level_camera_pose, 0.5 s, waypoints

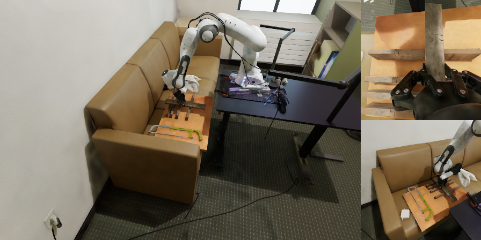R 39 1080 1368, 46 89 -1, -21 10 -97, 49. Camera 1197, 0 68 73, 100 0 0
R510770592546589499479510403049

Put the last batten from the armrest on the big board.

R509773592546589499479510403064
